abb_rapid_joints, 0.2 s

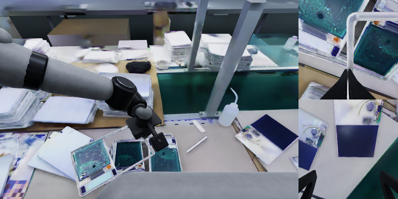R joints -27 101 -25 -94 -6 -45 -69, 393 -500 234, -1 0 -100, 87 50 -1, 89. L joints -83 45 -103 -117 -16 9 -55, 346 76 123, -1 0 -100, -52 86 1, 1. Torso joints 607. Base. Camera 63 60 600, 70 0 -71, 0 -100 0
T_ROB_R: MoveAbsJ [-27.2,100.7,-25.3,-93.6,-5.7,-45.0,-69.1], vmax, fine, tool0;
T_ROB_R: g_MoveTo 89.2;
T_ROB_L: MoveAbsJ [-82.9,45.0,-102.7,-117.1,-15.5,8.7,-55.1], vmax, fine, tool0;
T_ROB_L: g_MoveTo 1.5;
Set_torso [607.4];
Set_base [0.0,0.0,0.0];

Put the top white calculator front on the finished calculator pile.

T_ROB_L: MoveAbsJ [-82.9,48.5,-102.9,-116.4,-14.0,8.9,-54.2], vmax, fine, tool0;
T_ROB_L: g_MoveTo 0.0;
